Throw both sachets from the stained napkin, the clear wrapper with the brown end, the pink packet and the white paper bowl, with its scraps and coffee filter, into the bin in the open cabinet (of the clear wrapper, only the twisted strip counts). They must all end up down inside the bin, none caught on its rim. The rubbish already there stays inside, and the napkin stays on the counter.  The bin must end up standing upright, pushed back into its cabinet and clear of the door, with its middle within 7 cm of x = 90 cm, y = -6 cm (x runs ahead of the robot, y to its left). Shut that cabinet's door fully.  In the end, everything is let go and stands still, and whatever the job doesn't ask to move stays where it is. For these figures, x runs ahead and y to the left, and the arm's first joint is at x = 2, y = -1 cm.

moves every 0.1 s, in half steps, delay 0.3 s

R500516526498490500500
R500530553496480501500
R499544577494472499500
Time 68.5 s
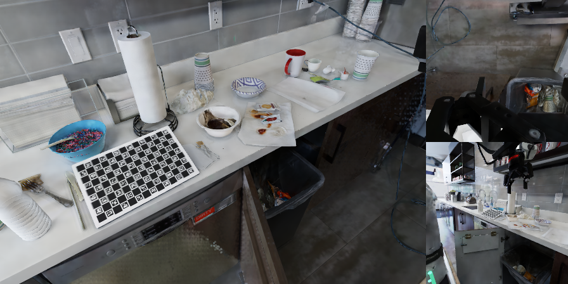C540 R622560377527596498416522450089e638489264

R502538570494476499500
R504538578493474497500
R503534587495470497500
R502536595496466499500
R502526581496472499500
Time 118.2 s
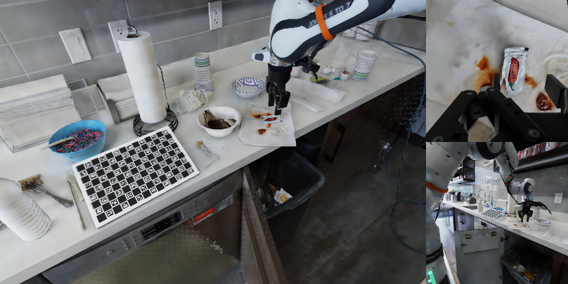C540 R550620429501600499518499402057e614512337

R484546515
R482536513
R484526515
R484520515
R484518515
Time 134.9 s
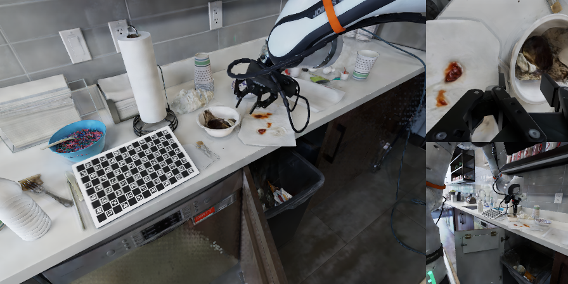C540 R520608415461591510411459522046e615502326

R470564519
R473550520505504503500
R476532518505504503500
R482518517507504503500
R488508514507504503500
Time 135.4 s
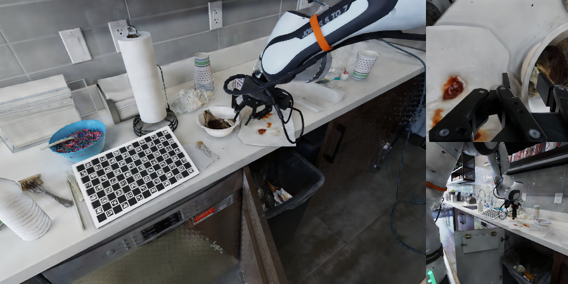C540 R518620414462592506410461521039e613507332

R492502513507504503500
R494500511505504503462
R496500511505504503462
R496500511505504503464
R497502509505502503474
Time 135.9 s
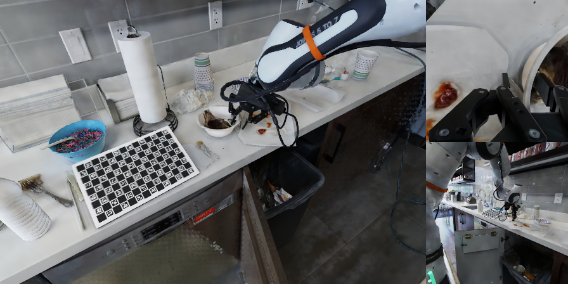C540 R515623415462592506410461521037e611510334

R499504506504502501484
R500508500502502500491
R502508498500500500492
R504508497500500500492
R504508497
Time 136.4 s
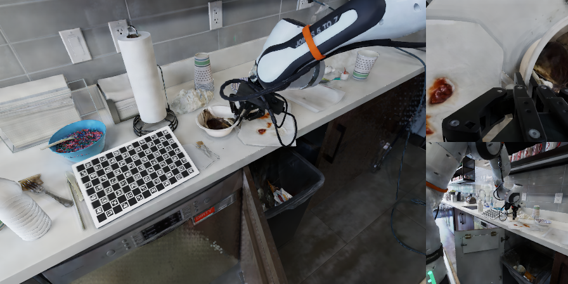C540 R515622416460591509411459522009e611510334

R504508497
R503508495
R503508495
R505488493
R507468493
R515440480
R523412464
R523416464
R525434462
R521458466
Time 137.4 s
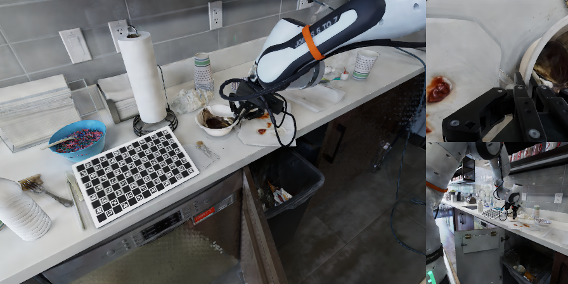C540 R514621417460591510412459522009e611510334

R518474471
R514480474494500499492
R513480476
R511478482
R508482487
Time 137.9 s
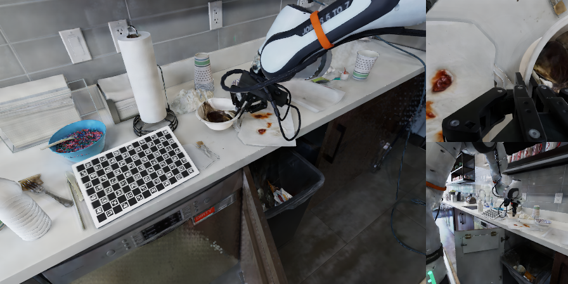C540 R516614415460591511411459521009e613505329

R505490493
R501498496
hold
R498504502
R497502505
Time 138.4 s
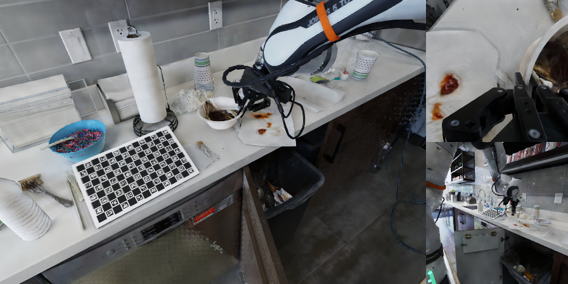C540 R517611412461592509411460523008e614503326

R497502507
R497502507
R497502505
R497502505
R495502505
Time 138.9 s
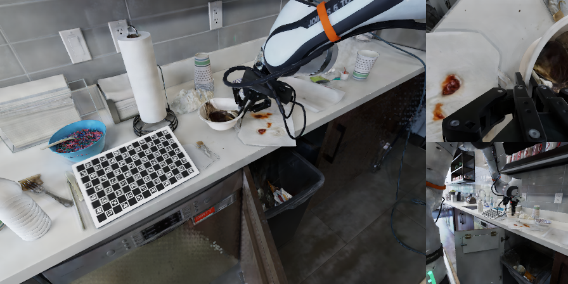C540 R518611412461592509411460522008e614503326

R495502505
R495502505
R495500505
R495500505
R495500505
R497500505
R496500503
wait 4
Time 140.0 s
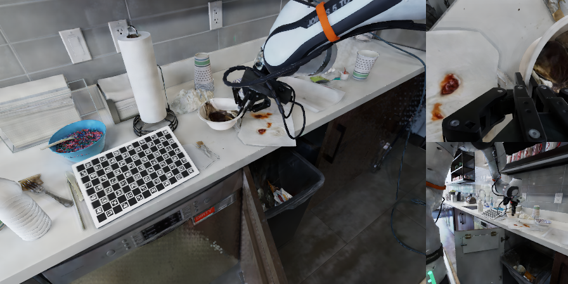C540 R517611412461592509411460522008e614503326

R517492477498500498492
R536484454493500497492
R554478431489500496492
R561478432491500491492
R576476424490502489492
R582478415490502489492
R591478406488502488492
R581484419492502489492
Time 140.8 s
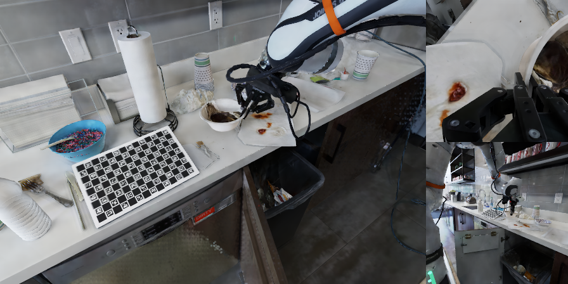C540 R520609407460591505412460524008e615500323

R585486419492502487492
R586490414492502489492
R594492409492502489492
R584492423494502489492
R587496422496502488492
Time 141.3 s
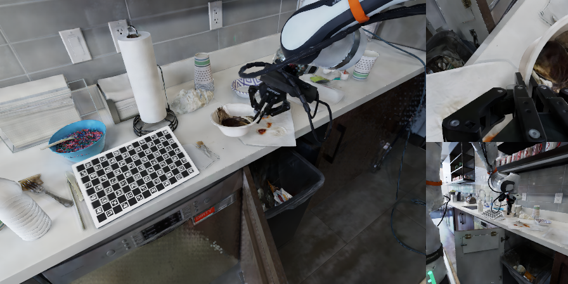C540 R529606396462593500411464526008e617494311

R589502420496502488492
R596506415494504489492
R584506429496504488492
R589514432498504488492
R591522434499504490492
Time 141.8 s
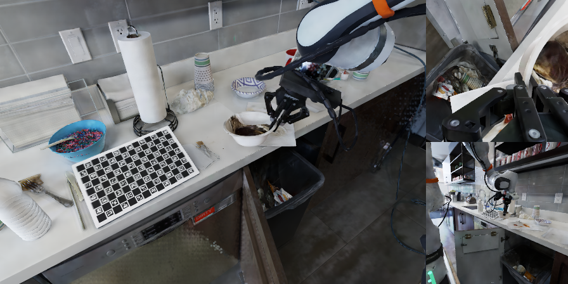C540 R539606384465593496410467527008e618490297

R599530429497504490492
R586524441497504492492
R581536449499504492492
R576548454499504492492
R579562458499504492492
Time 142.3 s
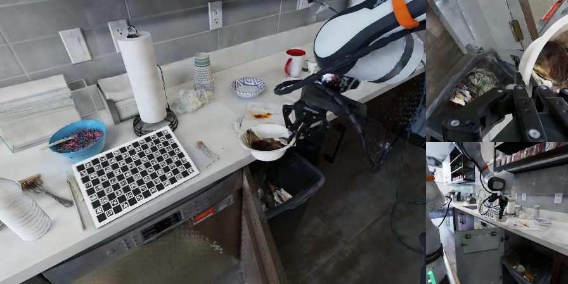C540 R550610373468595494409471529008e617488286

R566552470501504494492
R558560483503506495492
R552570496505506495492
R551586501503506495492
R540576500501504496492
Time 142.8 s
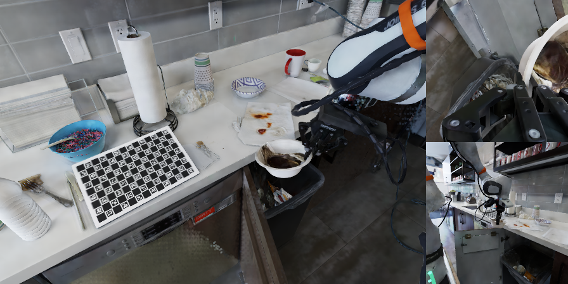C540 R560619366471595492408474530008e617488284

R534580509
R531584520503504495492
R532592528503504495492
R530578522
R526582526503502495492
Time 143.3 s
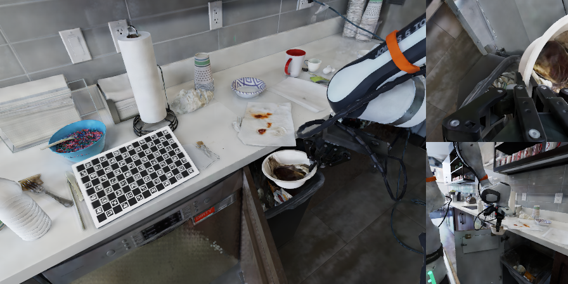C540 R566632367472596495408475531008e618489293

R520582537
R517588544506502497492
R512574537e496544594
R506576540504506497492e490552593
R499578545506504497492
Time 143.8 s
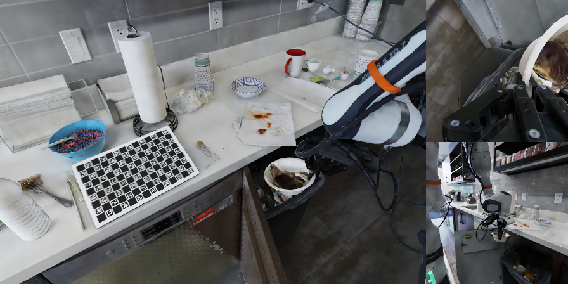C540 R570646371474597498408476531008e619494311

R497582551508502497492
R500570542508502497492
R501574546508502499492
R500576553510502499492
R499582559512502498492
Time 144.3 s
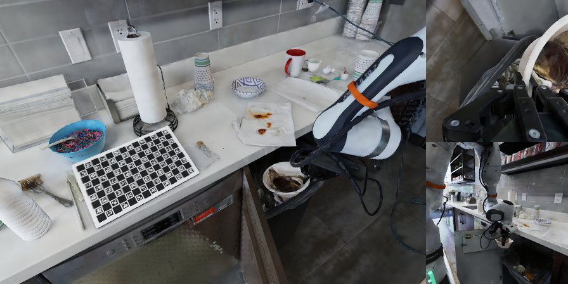C540 R570659379475597502409476533008e619503328

R499568549510500497492
R497570551510500497492
R496570557512500498492
R496574565514500498492
R498562555512500498492
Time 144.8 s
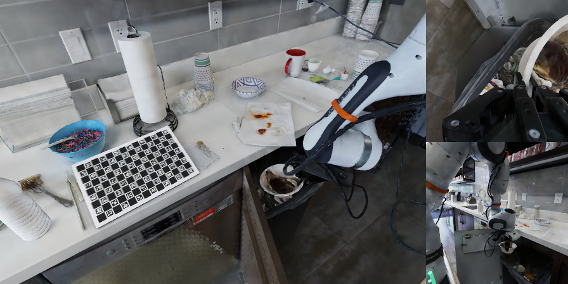C540 R570672387475597507409475533008e617515341

R496566557512500498492
R495568563514500498492
R493572572518502499492
R495560559516500498492
R493562560516500500492
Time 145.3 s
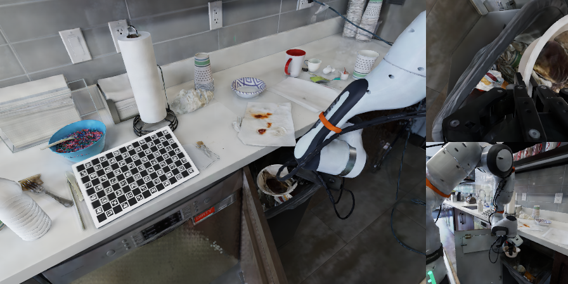C540 R569683396476596513410473533008e615527349

R492562566518500499492
R491562574518502499492
R493554564516502500492
R493550560516500500492
R492542554516500500492
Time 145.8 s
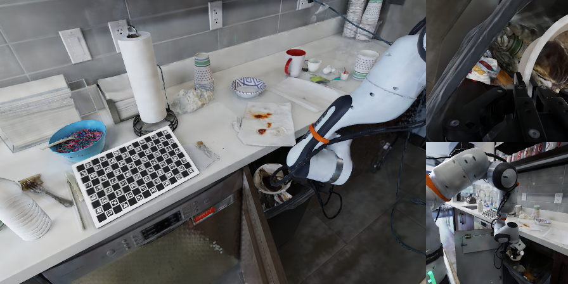C540 R568695408476594523411469532008e614542356

R493536550514500498492
R494530543512500498492
R494524539512498498492
R495518533510498499492
R496516529510498499492
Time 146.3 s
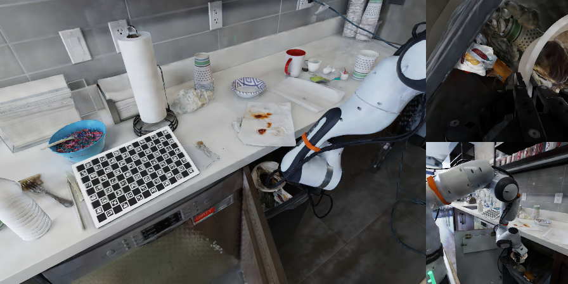C540 R567703417476592530411467532008e613553359

R498514525510498499492
R497512523510498499492
R499512522508498499492
R499510518508498499492
R500506514506498499540
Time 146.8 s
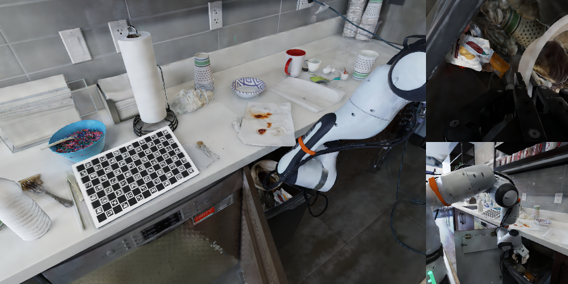C540 R566706421476591534412465531008e612558359

R499502510506498497540
R501500506504498497540
R501500504504498497531
R501500504504498497522
R500500502504498499513
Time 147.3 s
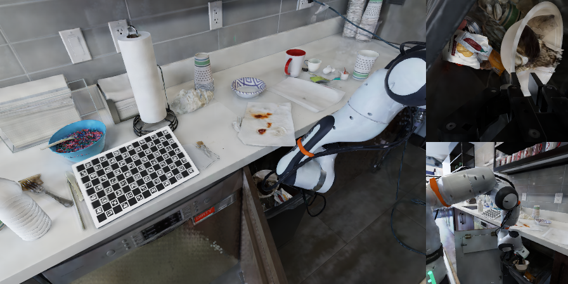C540 R565707423476591535412465531023e612560360

hold
hold
hold
hold
hold
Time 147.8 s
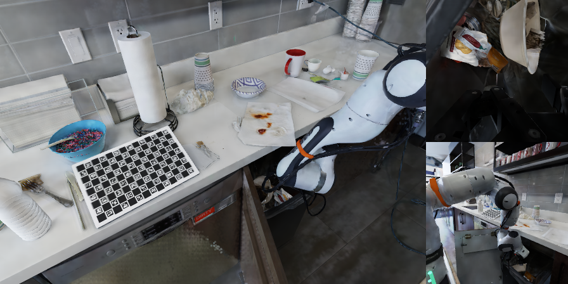C540 R565707424476590537411465528050e611561360

hold
hold
hold
hold
hold
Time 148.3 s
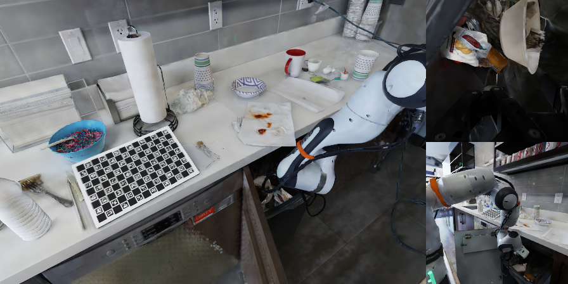C540 R565707424476590537411465529050e611561360

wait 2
R502484473496496499500
R500470445491490497500
R500456419490484498500
R500456429491486497500
R499432411490482498500
R498414393487478496500
R492392378485474496500
R491376370485470494500
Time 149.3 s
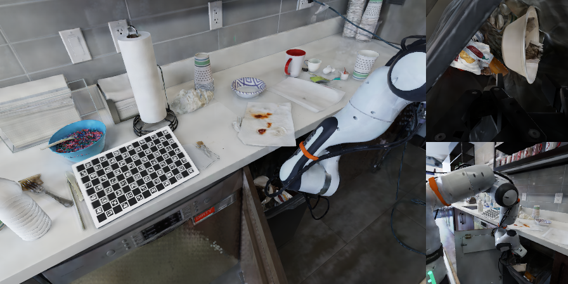C540 R565705416476591533410466526050e611555359

R497400399487476494500
R497396401485474492500
R495390400485474492500
R485374397484472490500
R476358396484470490500
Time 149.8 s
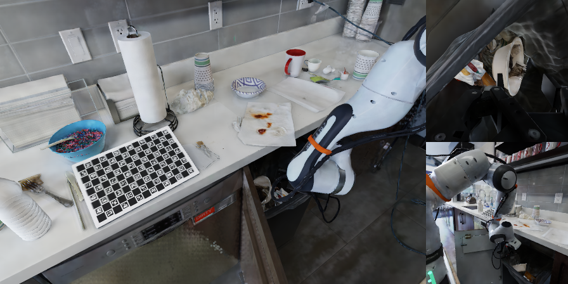C540 R561690400473593525407468517050e612538354

R469348403486470488500
R466342410488472488500
R460340421490474487500
R455342430490476487500
R449346443492480487500
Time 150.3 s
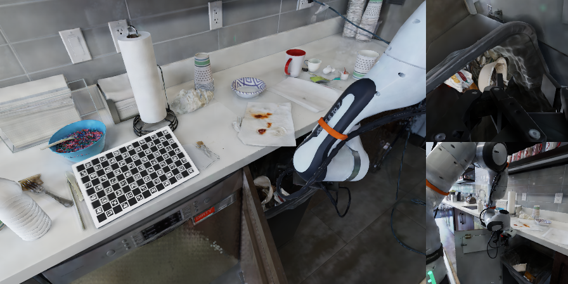C540 R555671386473595514404472504050e610517340

R440348452492480487500
R432356466492480487500
R422364479492480487500
R409376497494480487500
R398388509494480487500
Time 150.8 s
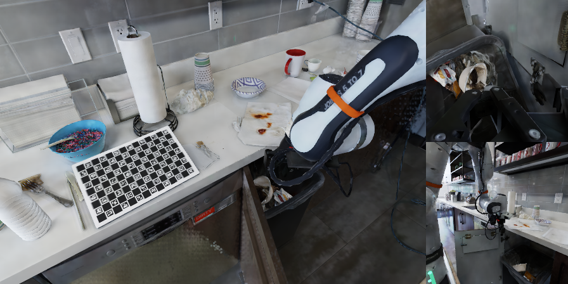C540 R543645377477597506403478489050e607499317

R399412517494484487500
R404434522494486487500
R409452524494486489500
R432474518493490491500
R429486523493490491500
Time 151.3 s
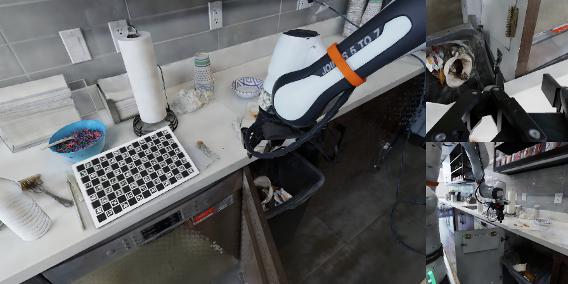C540 R526623378484599503404485478050e608495308

R421490526494490489500
R408486532494488489500
R422488522495490491500
R419494526495490491500
R418500531494490489500
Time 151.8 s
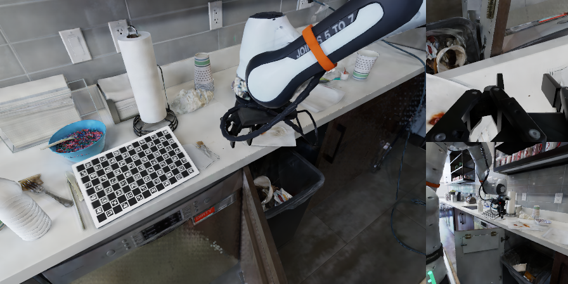C540 R514617383488599502405489472050e602499313

R412502533496490488500
R421504526495492491500
R427508523495492491500
R436508520497492490500
R442506519497492490500
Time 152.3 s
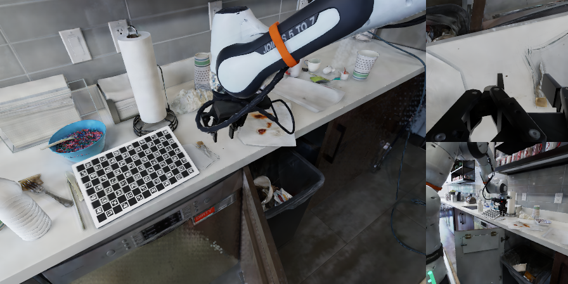C540 R501616389493600501406494467050e594507320

R447506514497494492500
R455504509497494492500
R460502504497496492500
R466500501495496495500
R467498499495496495500
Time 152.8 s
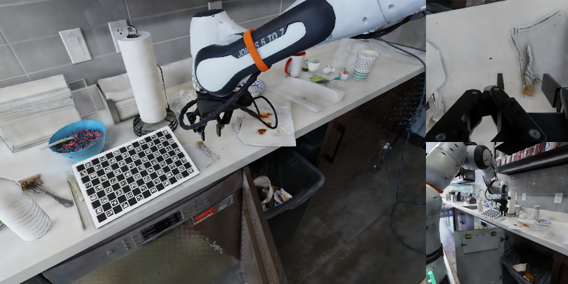C540 R492618394497600501407497463050e587516325

R469498498497496494500
R469498498497494494500
R473498494497494494500
R478498491495496497500
R484496488495496497500
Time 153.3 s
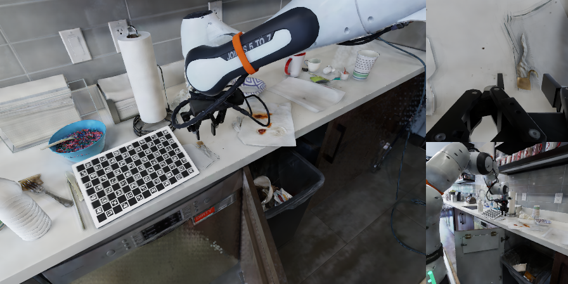C540 R488619397498600501407499463050e583521327

R488494488495496497500
R490494485495496497500
R490494485495496497500
R490494485
R492498489
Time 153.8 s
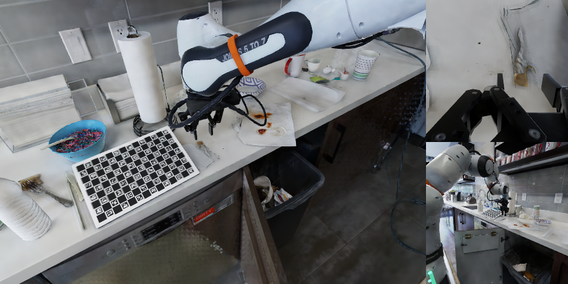C540 R487620398499600501407499462050e582523328

R495500495
hold
hold
hold
hold
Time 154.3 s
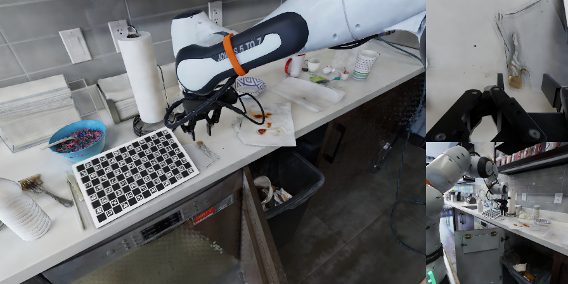C540 R485619396501600500408501461050e580524328

hold
hold
hold
hold
R505518495500496500500
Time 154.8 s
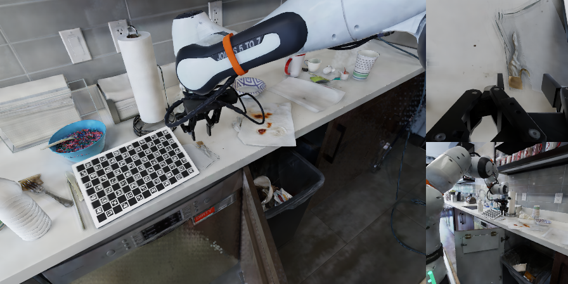C540 R485619396500600499408500461050e580525328

R509538491502490500500
R508552489502490500500
R507560491502492502500
R504558497505496503500
R502552502505498503500
R503540504505498503500
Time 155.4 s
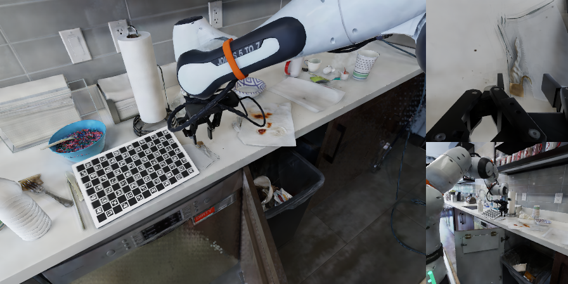C540 R486623395501600498409500458050e580525328

R503530506505498503500
R501520506507498503500
R501514506507498503500
R503510506507498503500
R503510506506498501500
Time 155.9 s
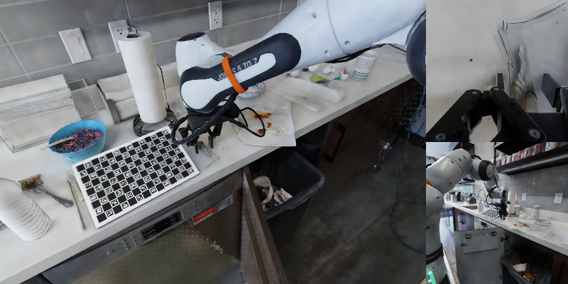C540 R486631394501600497410500457050e579528329

R503510506504498501460
R503510506504498501460
R503510504504498501460
R502514502504500501463
R504516497504500501472
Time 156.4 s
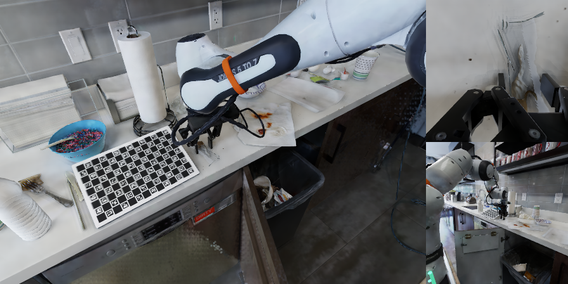C540 R486631394501600498410500456043e579528329

R503516495502500502480
R503516493500500500482
R503516493500502500483
R503516493500502498484
R503516493
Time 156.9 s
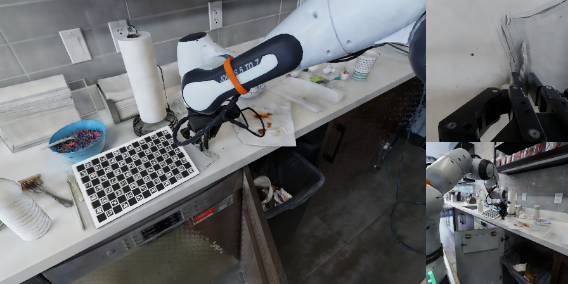C540 R486631395500600500410500456017e580527329

R503516493
R503516493
R503516493
R503486491
R504458489
R523424489
R541390488
R540400486
R538422482
R527454480
R519474479493500497490
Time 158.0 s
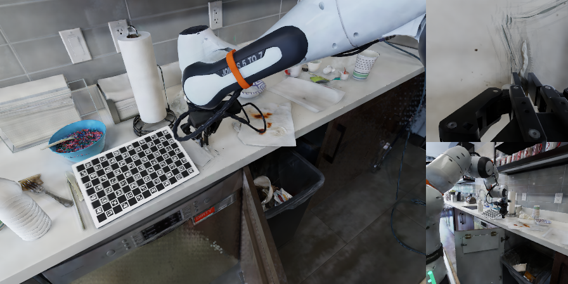C540 R487625396499600502410500456016e581524328

R513482482494500499490
R510480484494500499490
R508478487
R505480491
R503486493
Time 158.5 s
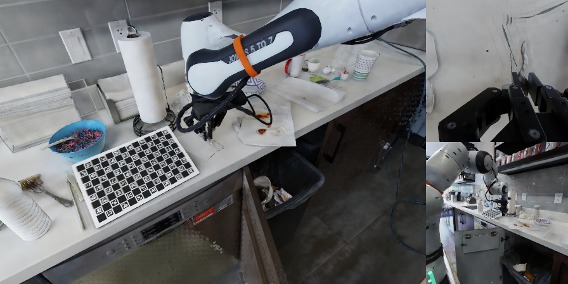C540 R490620395500600502410501456016e584519326

R501496496
hold
R498506500
R498504502
R496502503
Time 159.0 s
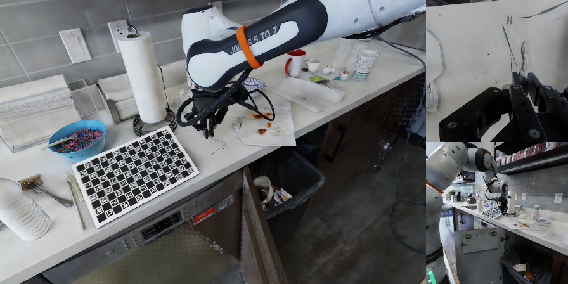C540 R491617394500600500410500456016e585517325

R497502505
R496502503
R496502503
R496502503
R496502503
R496502503
R496502503
R496502503
R496502503
R496502503
R496502503
R520496487500502500490
R544490469500504500490
R568486451500506500490
R564482456
R575478448502508500490
R582478441502508502490
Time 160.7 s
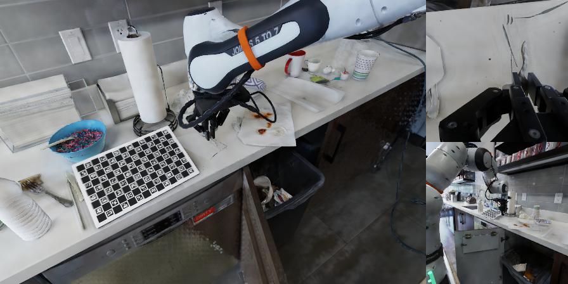C540 R493618392500600499410500457016e586516325

R593480434502510502490
R579482444502510500490
R585486445502510500490
R586490443502512502490
R596494439504514501490
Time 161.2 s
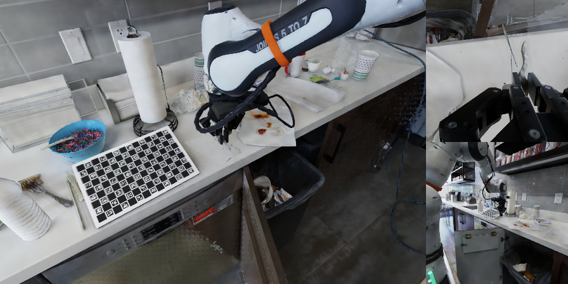C540 R504616385500600498409499459016e594507319

R577492450504512501490
R582494451504514501490
R586498451505514503490
R595504447505516503490
R579502458505514503490
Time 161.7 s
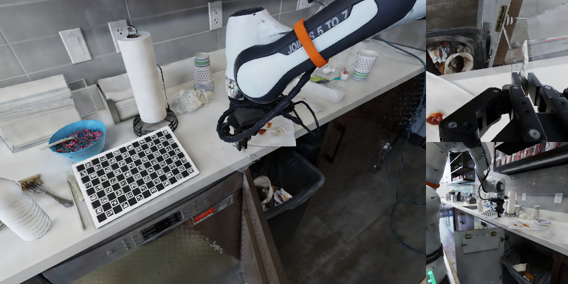C540 R517616377500600498407499463016e602499311

R581508460507514503490
R583514463507514503490
R593522462507516503490
R574514469505514503490
R573522475507514503490
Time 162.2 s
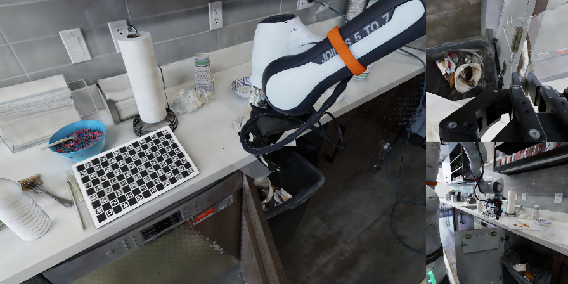C540 R529619371498600498405498468016e608494304

R574530483507516505490
R582542484507518505490
R567530488507516505490
R564536495507516505490
R559542503507516505490
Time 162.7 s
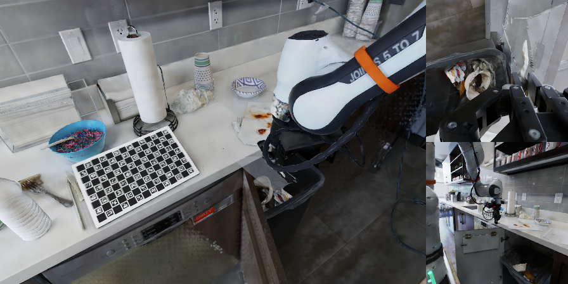C540 R541626367496600500403496475016e613491300

R564554507507518505490
R552544506505516505490
R544554512505516505490
R539562520505518505490
R540572526507520507490
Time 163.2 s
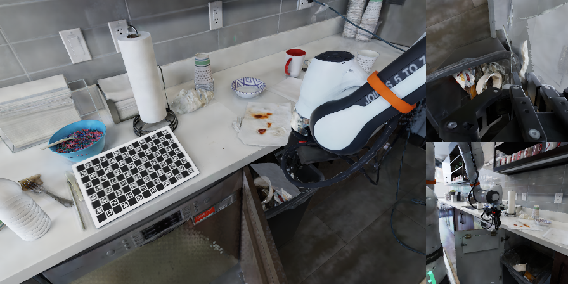C540 R552635367493600503402494483016e613491301

R532558522505516505490
R528562526505516505490
R523566533505518507490
R524574541505520507490
R519560532505518505490
